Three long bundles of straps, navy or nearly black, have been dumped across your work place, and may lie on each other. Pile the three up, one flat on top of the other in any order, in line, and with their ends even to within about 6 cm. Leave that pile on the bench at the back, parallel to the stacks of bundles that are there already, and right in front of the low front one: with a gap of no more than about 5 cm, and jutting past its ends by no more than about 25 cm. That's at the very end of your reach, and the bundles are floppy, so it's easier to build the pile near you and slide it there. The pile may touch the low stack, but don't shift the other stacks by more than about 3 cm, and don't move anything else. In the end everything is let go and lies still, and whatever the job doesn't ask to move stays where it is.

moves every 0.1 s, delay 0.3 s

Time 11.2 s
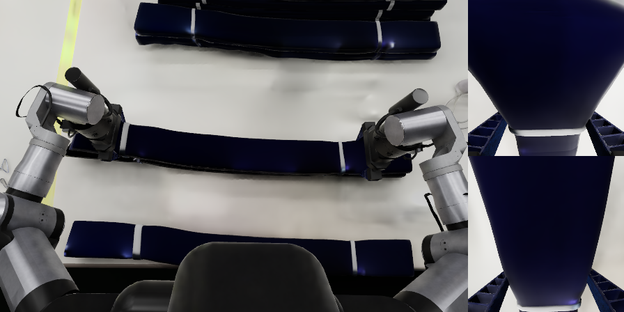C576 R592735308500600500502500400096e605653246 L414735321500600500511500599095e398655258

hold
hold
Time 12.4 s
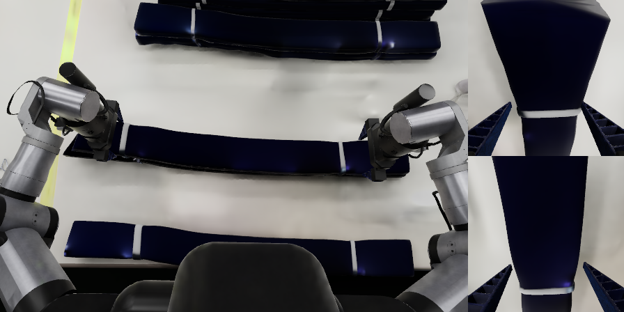C576 R591726307499600500502500400103e608649244 L414725319500600500511500599102e395652257

R501497472 L501497473e480489478
R502499473 L501499473500500498500e481487478
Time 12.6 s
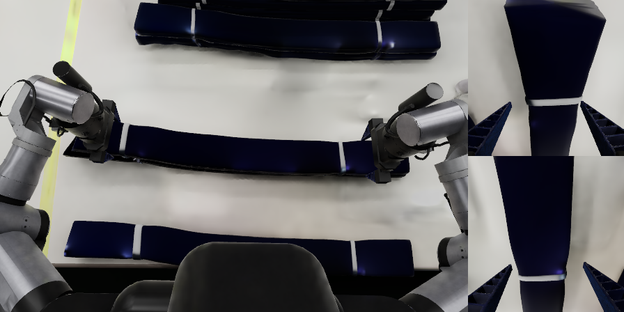C576 R591722304498600499502499400103e610647242 L414722316501600500510500599102e392651254

R500501468500500502500 L501502467
R501502462 L502503462500500498500
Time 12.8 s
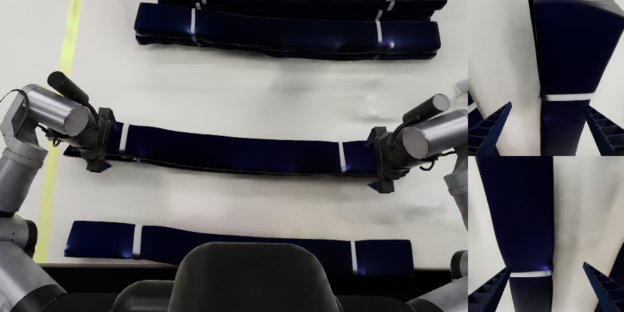C576 R591720297497600499502499400103e614645236 L414720310502600500509500600102e388649249

R502502462499501502500 L503502463500500497500
R501502462 L502502462500499497500
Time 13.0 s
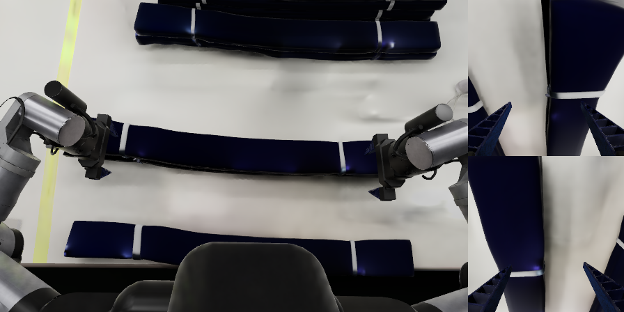C576 R591720292496600500502500400103e616643231 L414720304503600500509500600102e384647245

R502503462500500502500 L502503462
R500502462 L502503462499499498500
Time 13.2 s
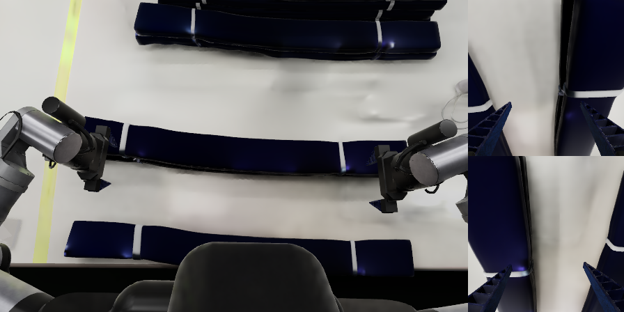C576 R591721285494600500502500400103e618640224 L414720297505600500508500600102e381645239

R501502462499500502500e503478470 L502502462
R500502462 L502502462499499498500
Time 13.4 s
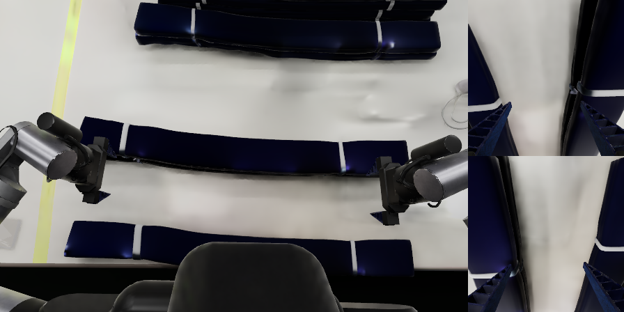C576 R591721277493600500501500400103e620636218 L414721290507600500507499600102e377642232

R502502462499500502500 L503503462500499497500e494480470
R500503462 L502503461e496481469
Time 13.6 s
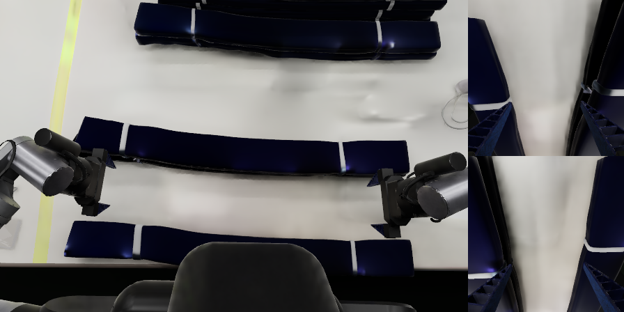C576 R591722270491600500501500400103e621632211 L414721282508600500507499600102e375638226

R501503464500501502500 L501503462499500498500
R500505465 L501506464499500498500
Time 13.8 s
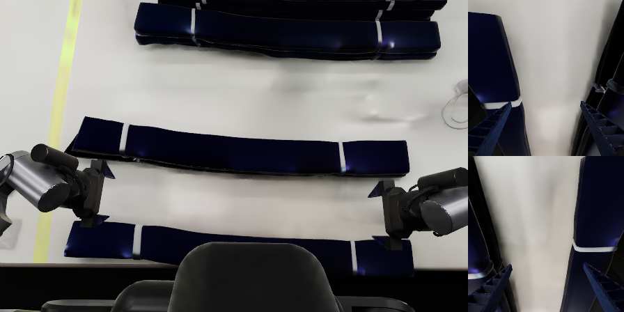C576 R592722262490599499502500400103e621629205 L415722275510600500506499600102e374633221

R501507469499501501500 L501508468
R499507474499500502500 L502507473500499498500
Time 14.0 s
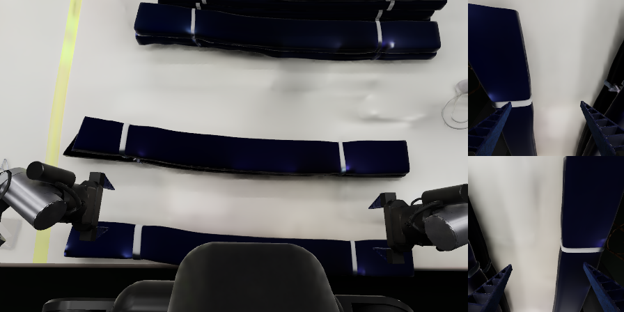C576 R591723253488599500501500400103e619630195 L415722265512599500506499600102e373629213

R500505483 L502505482
R500506487 L501506487
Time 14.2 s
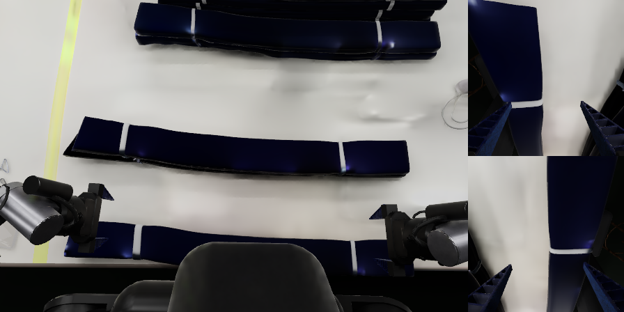C576 R592724248487599499501499400103e617630190 L415724260512599500505500600102e373627209

R500507490 L501507490
R499507489 L501507490
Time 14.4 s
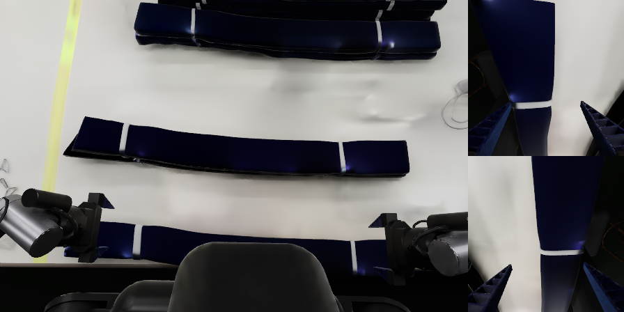C576 R592725243486599499501499400103e615631185 L415725256513599500505500600102e373628204

R499506491 L502506491
R499505493 L502504493
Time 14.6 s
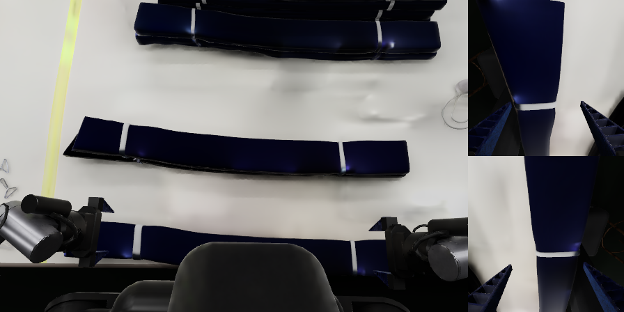C576 R592726241486599499501499400103e614631183 L415726253513599500504499600102e373628202

R499504494 L501503494
R500504494e496504494 L501504495
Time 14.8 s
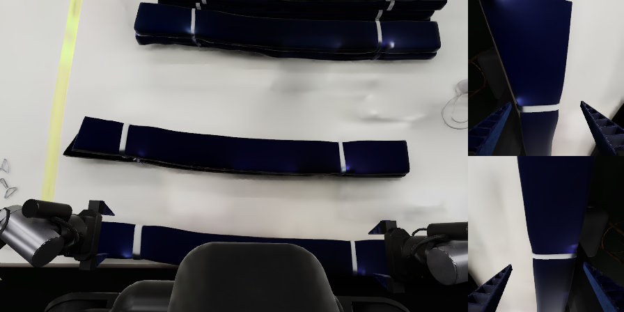C576 R592728240486599499501499400103e614631182 L415728252513599500505499600102e374628200

R500505495 L501505496
R499505496 L502505496
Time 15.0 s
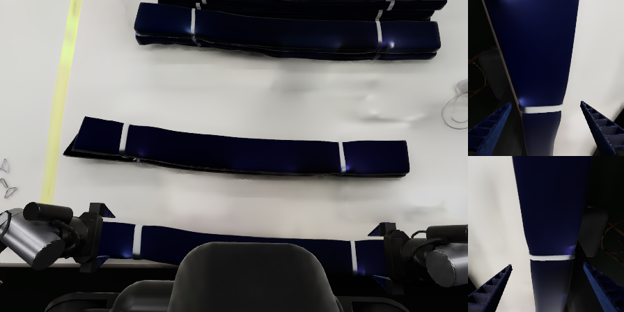C576 R592729238486599499501499400103e613631181 L415728250514599500504500600102e374629199

R500504498 L501503497
R500502499 L501502498
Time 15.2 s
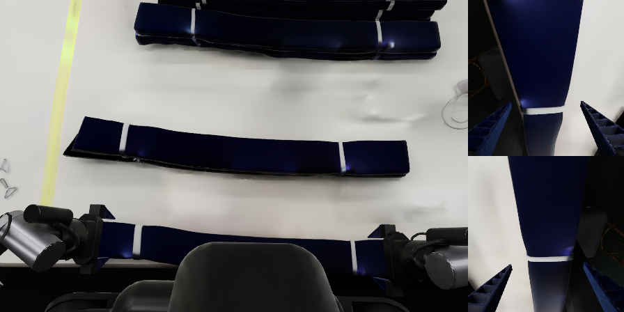C576 R592730237486599499501499400103e613632180 L415729249513599500505499600102e374629199

hold
hold
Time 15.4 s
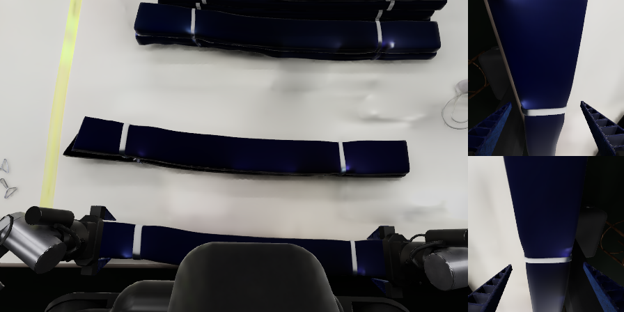C576 R592730236486599499501499400103e612632179 L415730249514599500505500600102e374629198

hold
hold
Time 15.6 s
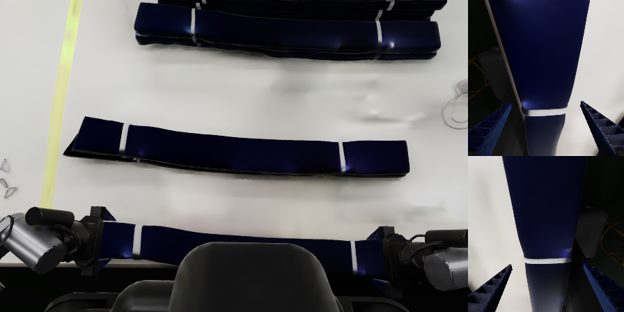C576 R592731236486599499501499400103e612633179 L415730248514599500505500600102e374629198

R500502500 L500502500
R500504500 L500504500
R500507500 L500507500
R500508500 L499508500
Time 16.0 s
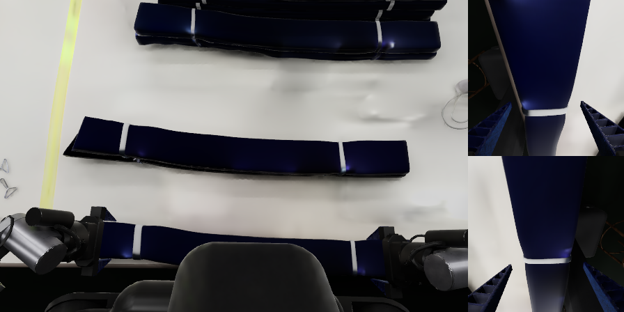C576 R592731236486599499501499400103e612633179 L415730248514599500504499600102e374630198

R500508500 L499509500499499500500
R500508500501500501500 L499509500
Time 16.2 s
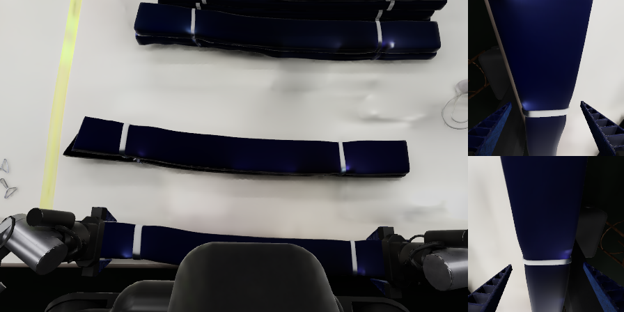C576 R592732236486599499501499400103e612633179 L415731248514599500505499600102e374630198

R500509500 L499509500
R500509499 L499509500
